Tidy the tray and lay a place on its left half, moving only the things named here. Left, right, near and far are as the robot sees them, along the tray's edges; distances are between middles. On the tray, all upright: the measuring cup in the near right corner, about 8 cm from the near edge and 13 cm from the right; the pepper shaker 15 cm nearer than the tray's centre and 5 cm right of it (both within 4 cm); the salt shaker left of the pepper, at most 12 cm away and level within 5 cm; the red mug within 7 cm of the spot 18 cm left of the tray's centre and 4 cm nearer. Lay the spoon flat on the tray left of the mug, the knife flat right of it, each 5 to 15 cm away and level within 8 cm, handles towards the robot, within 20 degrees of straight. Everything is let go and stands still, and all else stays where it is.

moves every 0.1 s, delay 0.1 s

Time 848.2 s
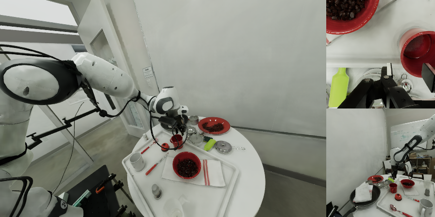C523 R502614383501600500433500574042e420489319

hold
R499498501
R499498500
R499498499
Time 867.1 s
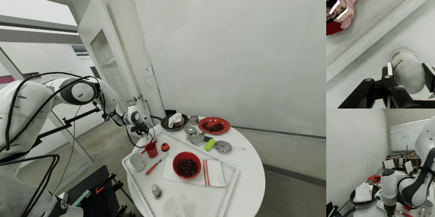C523 R419640431500600501400500496039e401497346

R500500499500500500462
R500500499500500500462
R500500499500500500462
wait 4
R500494499
R500488499
R501479495
R502470491
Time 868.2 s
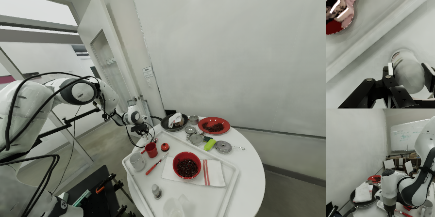C523 R419640431500600501400500496038e401497345

R502470488
R500472483
R498480482
R496485483498500502490
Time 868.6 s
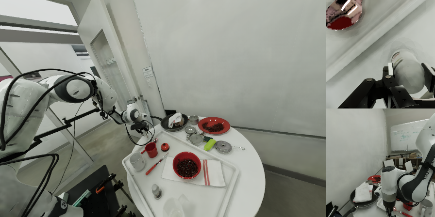C523 R421635431502600503400502497038e400494344

R495489486498500502490
R494491488498500502490
R495491489498500502490
R495491490498500502490
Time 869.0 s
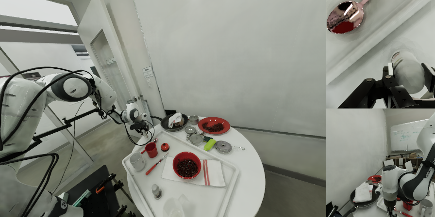C523 R421634430502600502400502497038e400492343

R495491491
R496492493
R497495495
R498498498
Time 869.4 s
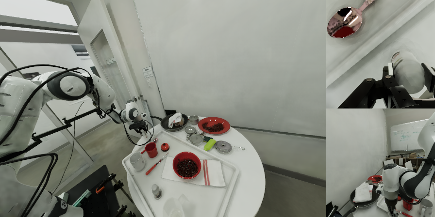C523 R420632428501600501400501497038e400490341

hold
R500503501
R501503502
R501503502
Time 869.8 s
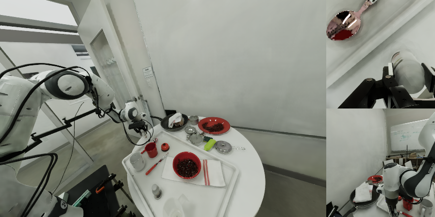C523 R420631427500600500400500497038e399489341

R501502502
R501502502
R501502502
R501502502
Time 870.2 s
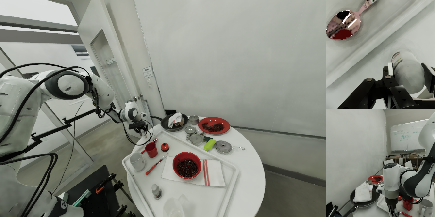C523 R420631427500600500400500497038e400489340

R501502502
R505492492
R508482482
R511473471
R512466462
R510462456
R509462452
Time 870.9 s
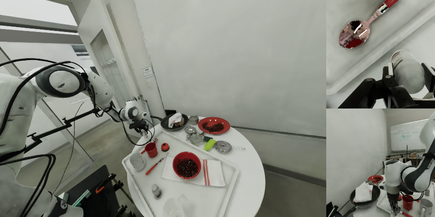C523 R424627422500600500400500497038e400485336

R508465450
R507468449
R508472448
R508474448
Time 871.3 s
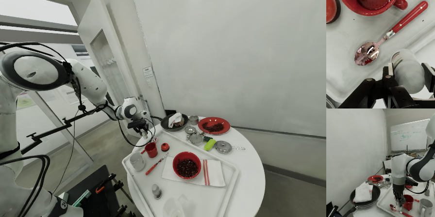C523 R428619409499600500400499497038e399477327

R509477449
R509479450
R510483450
R510485451503500498490
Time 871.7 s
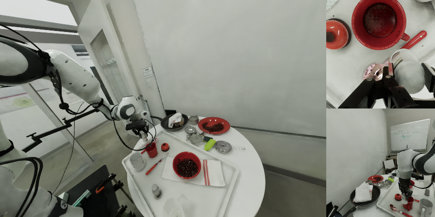C523 R432614395498600498400498497038e396470319

R510488451503500498490
R510490451503500498490
R510493452503499497490
R510495452503499497490
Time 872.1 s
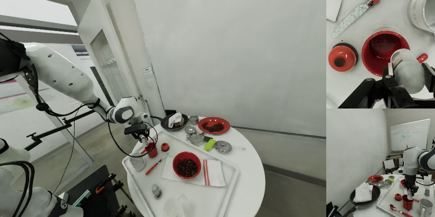C523 R436613381497600498400497497038e394466312

R510498452503500497490
R510500452503500497490
R510503452503500497490
R510505453503500496490
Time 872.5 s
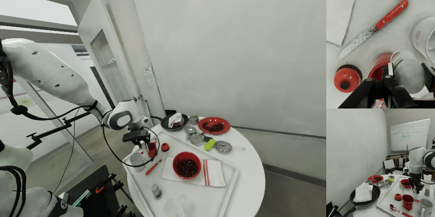C523 R439615365497600498400497496038e392464306

R509507454503500496490
R509509454502500496490
R508511455502500496490
R508512456502500496490
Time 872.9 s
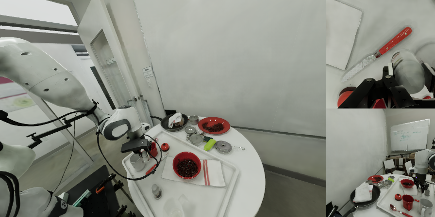C523 R441619353497600499400497497038e393464304

R507516458502499496490
R506519459502499496490
R505524463502499497490
R504525468502499497490
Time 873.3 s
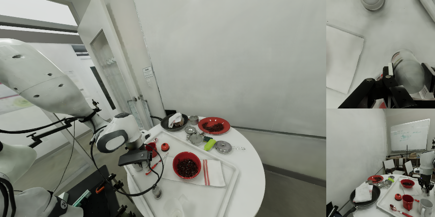C523 R442625338498600499400498498038e397465301

R503523476502498497490
R503522485502498497490
R503519491502498497490
R503517496501498497490
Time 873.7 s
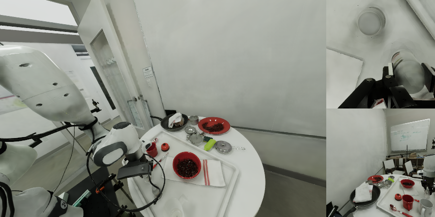C523 R442631331498600500400498498038e402467302

R503515498501498497490
R503512501501498497490
R504510504502499497490
R505509505502499497490
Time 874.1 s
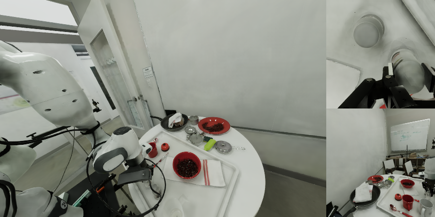C523 R442635328498600499400498497038e406470303

R506509506502499497490
R507510506501499497490
R507508506501499497490
R506505507501499497490
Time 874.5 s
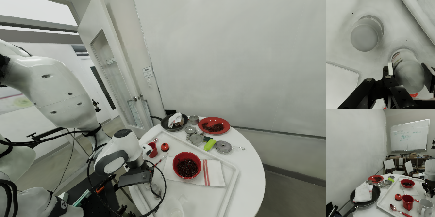C523 R441638328498600500400498497038e408472305

R506502507502499497490
R506500507502499497490
R506499506502499497490
R506499506502499497490
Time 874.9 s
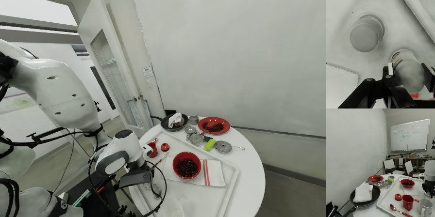C523 R442639328498600500400498497038e409473306

R504500505
R502501503
R501501502
hold
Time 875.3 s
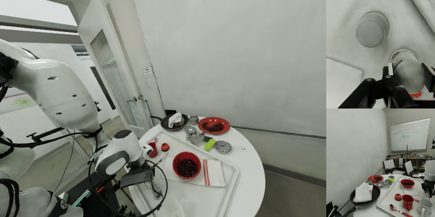C523 R443638329500600501400500495038e409473306

hold
hold
hold
hold
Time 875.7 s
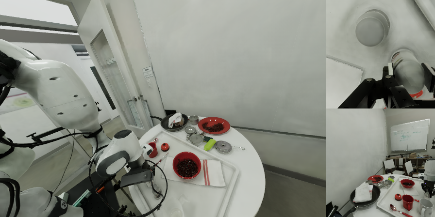C523 R443639330500600501400500496038e410473306

hold
R499499500499500500526
R499499500499500500526
R499499500500500501526
R499499500500500501518
